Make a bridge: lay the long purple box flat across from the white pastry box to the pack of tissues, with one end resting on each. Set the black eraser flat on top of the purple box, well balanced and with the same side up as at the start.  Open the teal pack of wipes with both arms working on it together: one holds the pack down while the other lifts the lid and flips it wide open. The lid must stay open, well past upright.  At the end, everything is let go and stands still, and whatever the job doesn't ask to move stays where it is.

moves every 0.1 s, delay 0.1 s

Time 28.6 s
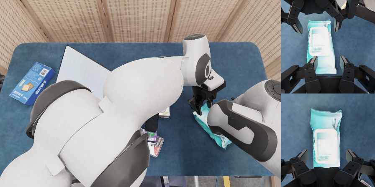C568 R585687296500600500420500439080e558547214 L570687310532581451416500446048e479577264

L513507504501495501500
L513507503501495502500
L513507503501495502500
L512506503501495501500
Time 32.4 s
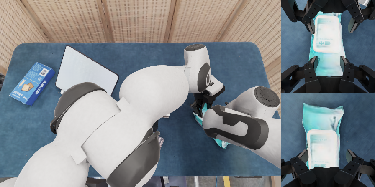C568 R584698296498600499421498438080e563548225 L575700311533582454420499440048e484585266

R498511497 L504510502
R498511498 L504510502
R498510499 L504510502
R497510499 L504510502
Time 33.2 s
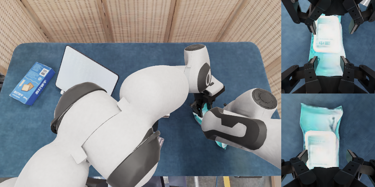C568 R583700295499600499421498438080e564548226 L575700311533582454420499440048e484585266

R497508498 L504509502
R497508498 L504509502
R497508498 L504509502
R497507498 L504509502
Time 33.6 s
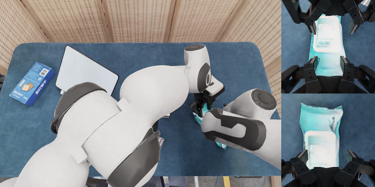C568 R583700295499600500421499439080e564549227 L575700311533582454420499440048e484585267

R497506498 L504508502
R497505498 L504507502
R497503498 L504505502
R498502498 L504505502
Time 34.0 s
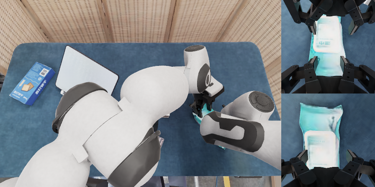C568 R583701295500600501420501440080e565549228 L575701311533582454420499440048e485585267

R498502498 L504505502
R498502498 L504505502
R498502498 L504504502
R498502498 L504504502
R498502498 L504504502
R498502498 L504505502
R498502498 L504504502
R498502498 L504504502
R498502498 L504504502
R497502498 L504504502
R497500498 L504505502
R497499498 L504505502
R497497497 L504504502
R497495497 L504504502
R497492497 L504504502
R497490497 L504504502
R496487497 L504504502
R496484497 L504504502
R496482497 L504505502
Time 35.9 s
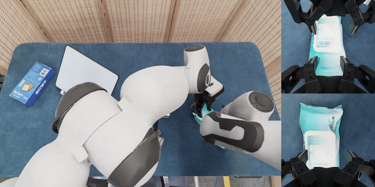C568 R583701295500600501420501440080e565549227 L575701311533582454420499441048e485585267

R496480497 L504505501
R496480497 L504505501
R496480498 L504505501
R496482498 L504504501
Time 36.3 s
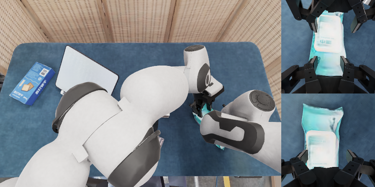C568 R583699294500600500420500440080e563548225 L575701311533582454420499440048e485585267

R496485498 L504504501
R496487498 L504504501
R497488498 L504504501
R497489499 L504504501
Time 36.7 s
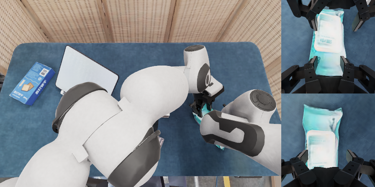C568 R583698294501600500420501440080e562548223 L575701311533582454420499440048e485586267

R497489499 L504504501
R497490499 L504504501
R498492500 L504504501
R499496500 L504504501
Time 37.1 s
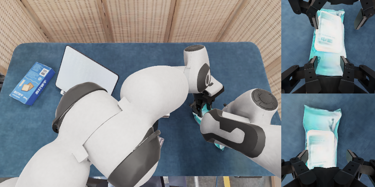C568 R582696294500600500420500440080e561547221 L575701312533582454420499440048e485586267

L504504501
R502501500 L504504500
R503502500 L504504500
R503502501 L504504500
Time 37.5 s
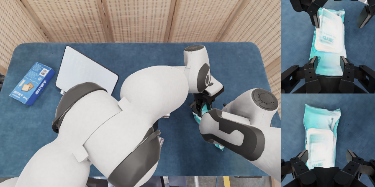C568 R581694294500600500421500439080e560547219 L575701312533582454420499440048e485586267

R503502501 L504504500
R503502501 L504504500
R502502501 L504504500
R502502501 L504504500
R502502501 L504504500
R502501502 L504504500
R502501502 L503504500
R501500502 L503504500
R501500503 L503504500
R502497503496504506500 L503504500
R502493503492508512500 L503504500
R504493505489507517500 L503504500
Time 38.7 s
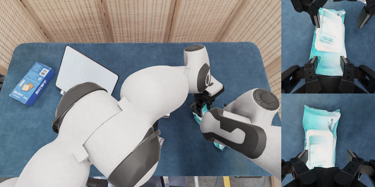C568 R581695293497600498419497441080e561547220 L575701312533582454420499440048e485586267

R505494508487504520500 L503504500
R504497509487501522500 L503504500
R503500508486500523500 L503504500
R501499507486500523500 L503504500
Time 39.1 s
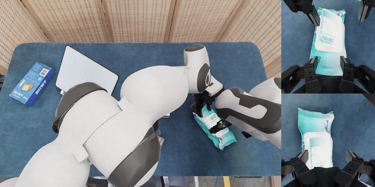C568 R582693293478597486419474447080e565548225 L575701312533582454420499440048e485586267

R499498506486500522500 L503504500
R495497504491500516500 L503504500
R492497503495500510500 L503504500
R489493500498500505500 L503504500
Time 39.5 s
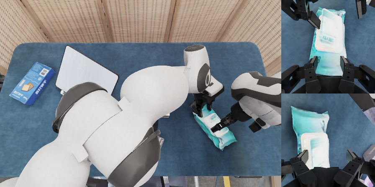C568 R582694293461588474426453452080e571551234 L575701312533582454420499440048e485586267

R487488497 L503504500
R483482495 L503504500
R480478492 L503504500
R475477488 L503504500
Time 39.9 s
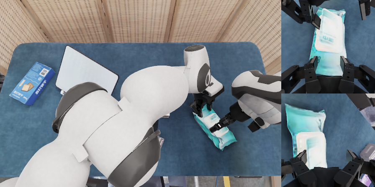C568 R580693292458586472427449453080e572552235 L575701312533582454420499440048e485586267

R471478483 L503504500
R469483480 L503504500
R468488478 L503504500
R471495479 L503504500
